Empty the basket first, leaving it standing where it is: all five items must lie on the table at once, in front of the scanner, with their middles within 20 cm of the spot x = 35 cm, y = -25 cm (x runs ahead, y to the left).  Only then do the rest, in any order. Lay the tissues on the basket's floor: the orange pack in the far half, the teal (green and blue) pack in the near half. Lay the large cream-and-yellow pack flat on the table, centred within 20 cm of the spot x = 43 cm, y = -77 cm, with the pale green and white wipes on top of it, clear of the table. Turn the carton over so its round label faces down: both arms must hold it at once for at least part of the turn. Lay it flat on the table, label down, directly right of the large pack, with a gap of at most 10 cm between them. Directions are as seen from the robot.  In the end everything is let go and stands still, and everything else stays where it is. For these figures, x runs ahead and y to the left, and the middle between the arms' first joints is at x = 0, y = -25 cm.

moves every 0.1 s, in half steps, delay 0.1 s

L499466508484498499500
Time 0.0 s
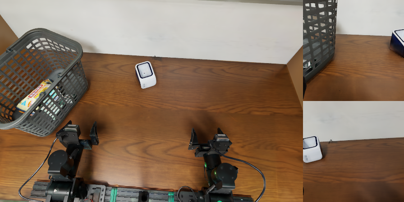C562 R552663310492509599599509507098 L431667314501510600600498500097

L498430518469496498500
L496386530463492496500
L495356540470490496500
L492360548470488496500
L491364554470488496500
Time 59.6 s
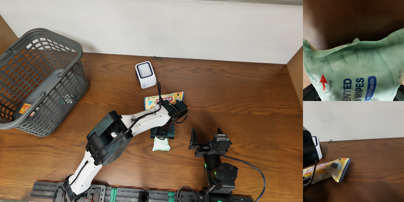C562 R552663310492509599599509507098 L511706312495600494600505498058

L503494505
L503494505
L503494505503500499538
L503494505503500499538
L501494504500500500522
L501494503
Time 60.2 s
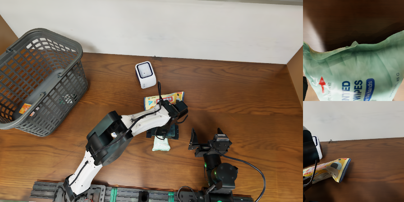C562 R552663310492509599599509507098 L512706313495600495600505498095

L501494503
hold
L498478499502500494500
L498456499505500491500
L491434503508500488500
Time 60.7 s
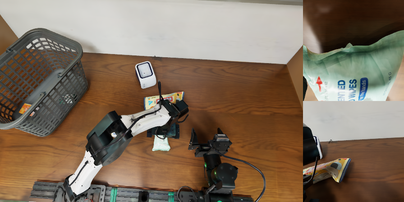C562 R552663310492509599599509507098 L513705313496600496600504497095

L484416505511500487500
L451408520511500493500
L416412537508500501500
L395412556509498505500
L396410565513500506500
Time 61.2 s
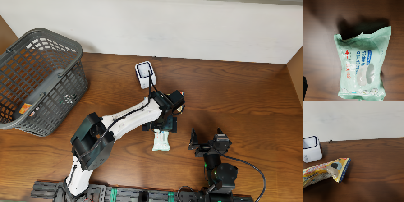C562 R552663310492509599599509507098 L507689318501600502600499498095

L408402567516502503493
L415394571520502498493
L413390570522500497486
L408390568523498499488
L407392564523498499494
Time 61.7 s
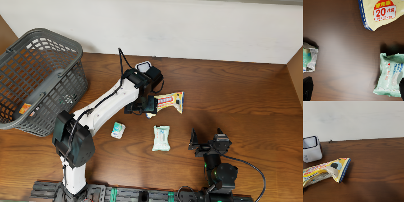C562 R552663310492509599599509507098 L487672331498600509600502501081

L404394561523498499500
L401396558525496500500
L400396555525494500500
L397396550527494501500
L394396545527492501500
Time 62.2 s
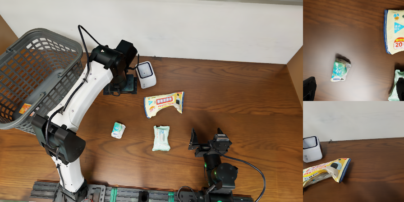C562 R552663310492509599599509507098 L470655343497598520600501506078

L390400539527490501500
L389402537529488501500
L399418525525488502500
L410434517521490501500
L418444511516490501500
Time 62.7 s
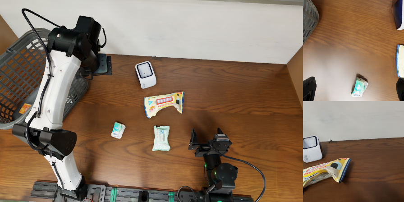C562 R552663310492509599599509507098 L446636353495592538599499517078

L444458504513494500500
L442460504513492500500
L435470504511488499500
L418464505513484498500
L441472501509488497500
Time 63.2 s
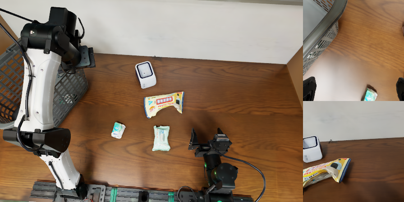C562 R552663310492509599599509507098 L432629356490589544597499525078

L441478501509488497500
L435486499508486494500
L418490500506482494500
L440492497504486493500
L446498497504486495500
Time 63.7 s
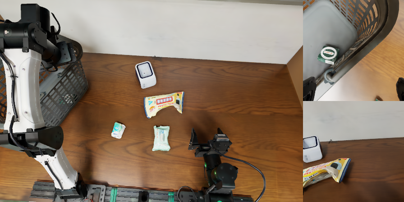C562 R552663310492509599599509507098 L416626356483587547593498538078

L440506497503484492500
L422512495501478492500
L441514495498484493500
L446526497496484492500
L442536498496480492500
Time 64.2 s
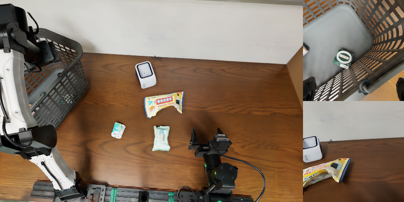C562 R552663310492509599599509507098 L402625354478586546587496549078

L425546492494474492500
L445544488492478491500
L448546485492476491500
L446554484492474491500
L432564475491468491500
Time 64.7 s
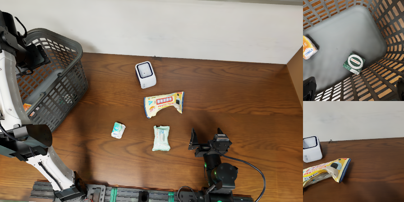C562 R552663310492509599599509507098 L390631353474587541580496560078

L449546477494474494500
L454546472493472496500
L454552472495470496500
L445562463493464496500
L457540465496470499500
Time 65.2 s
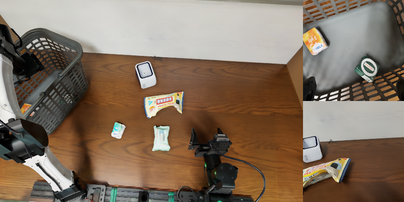C562 R552663310492509599599509507098 L380643351471590532569497572078

L462538462498470499500
L462544462499468502500
L454558455496464501500
L465544461496470499500
L468548464496470499500
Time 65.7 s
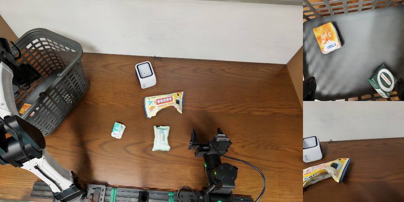C562 R552663310492509599599509507098 L372653347466591524557499582078

L465558465497468501500
L465570461496466501500
L471556461496470501500
L475548468496472501500
L479544474497474501500
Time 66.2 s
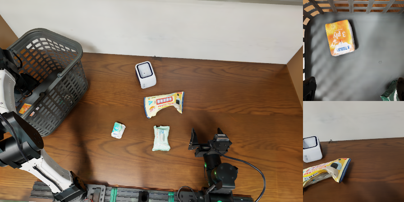C562 R552663310492509599599509507098 L365665342462591516542501591078

L480548477497476501500
L483552475496478499500
L485548476494482498500
L489546477494484498500
L490546480492484497500
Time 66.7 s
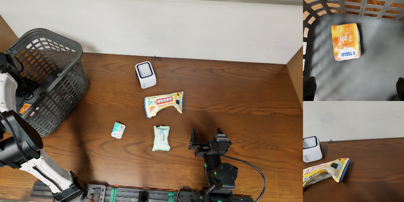C562 R552663310492509599599509507098 L362669341459590513532501595078

L490548480493486496500
L490548480493486496500
L490548480493486496500
L492544480493488496500
L496538482493490496500
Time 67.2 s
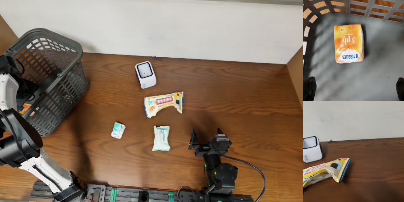C562 R552663310492509599599509507098 L361673341458590511528501596078

L496534480493492496500
L497532482494492498500
L497530482492494497500
L498530480493494496500
L499522485495494496500
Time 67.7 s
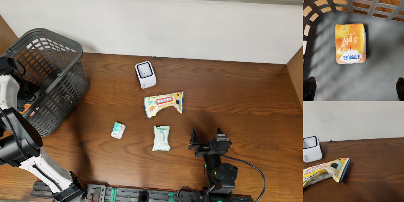C562 R552663310492509599599509507098 L361675340458590509526502597078

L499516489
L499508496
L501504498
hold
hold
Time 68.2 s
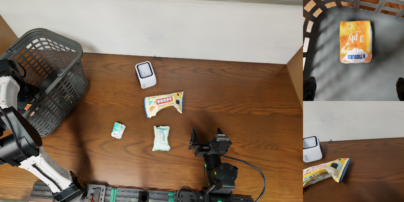C562 R552663310492509599599509507098 L360677339459591507524503597078

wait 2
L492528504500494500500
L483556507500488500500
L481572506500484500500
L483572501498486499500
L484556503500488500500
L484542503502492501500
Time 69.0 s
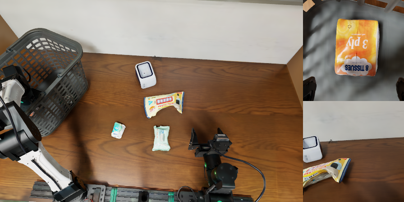C562 R552663310492509599599509507098 L358689339459591503517504598078

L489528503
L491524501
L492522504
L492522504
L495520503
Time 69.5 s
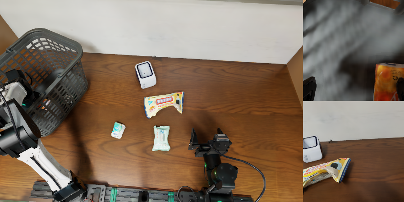C562 R552663310492509599599509507098 L355695340458591503514503599078

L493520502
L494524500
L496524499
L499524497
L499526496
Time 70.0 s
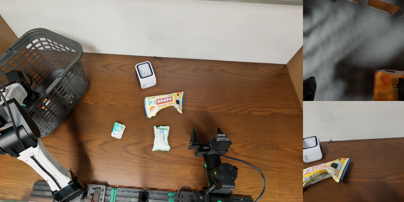C562 R552663310492509599599509507098 L354696341457590504514502599078

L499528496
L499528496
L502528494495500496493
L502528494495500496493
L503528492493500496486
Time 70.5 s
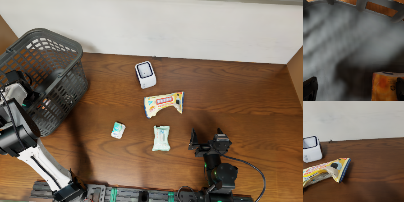C562 R552663310492509599599509507098 L353696341457590505514501599073

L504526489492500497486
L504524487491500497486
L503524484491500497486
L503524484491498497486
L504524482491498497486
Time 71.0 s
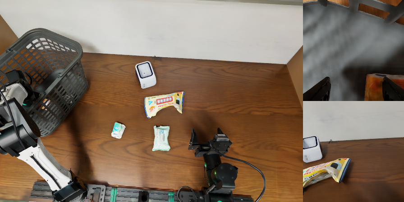C562 R552663310492509599599509507098 L353696343456590508514498599047

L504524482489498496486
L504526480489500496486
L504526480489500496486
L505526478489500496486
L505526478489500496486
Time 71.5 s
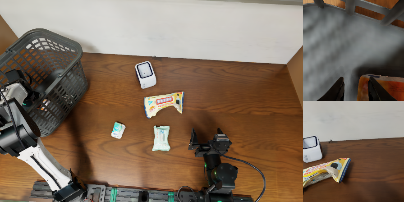C562 R552663310492509599599509507098 L353696343456589508514498599021

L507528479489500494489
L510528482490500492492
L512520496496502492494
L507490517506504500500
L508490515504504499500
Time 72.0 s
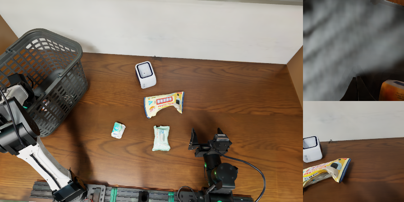C562 R552663310492509599599509507098 L353701338457591500511506599000

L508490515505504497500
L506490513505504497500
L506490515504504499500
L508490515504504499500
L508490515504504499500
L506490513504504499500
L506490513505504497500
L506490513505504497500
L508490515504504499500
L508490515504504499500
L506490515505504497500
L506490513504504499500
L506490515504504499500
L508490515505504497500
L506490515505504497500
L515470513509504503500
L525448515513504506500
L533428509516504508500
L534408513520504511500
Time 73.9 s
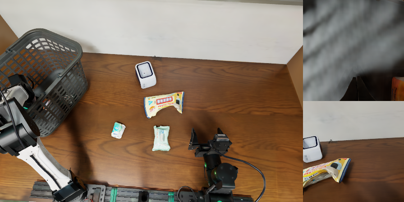C562 R552663310492509599599509507098 L354701337458591499512506599000

L546372540516506501540
L554338566515506492540
L530350580524504497540
L517348596528506497539
L525358582516508484528
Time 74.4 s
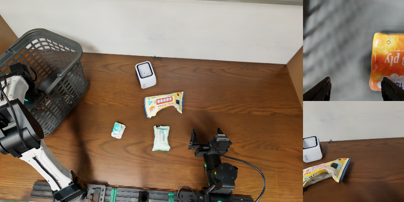C562 R552663310492509599599509507098 L365687339465594496517511598058

L513394576518506491509
L508440566523504499500
L508472539518502502500
L505476529516502501500
L503476528516502503500
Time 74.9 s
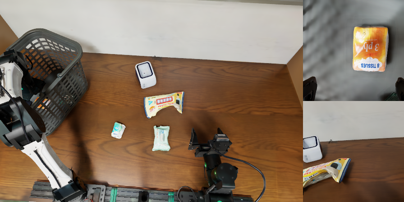C562 R552663310492509599599509507098 L366678346472596496520510598077

L504480525514502503500
L506486521511500504500
L506482521511500504500
L504478518511500504500
L504472520511500504500
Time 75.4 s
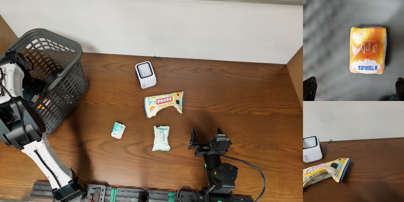C562 R552663310492509599599509507098 L366680346473596497520509598077

L504470520511500504500
L503468522513500504500
L503466522513500504500
L504466520513500504500
L503466518511500504500
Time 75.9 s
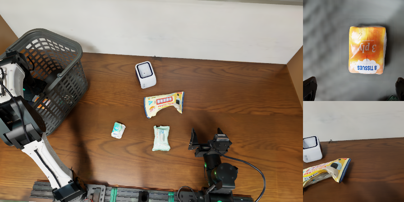C562 R552663310492509599599509507098 L367681347473596497520509598077

L499468515511500504500
L496468511509500503500
L498474506507500504500
L497478503505500504500
L498486499
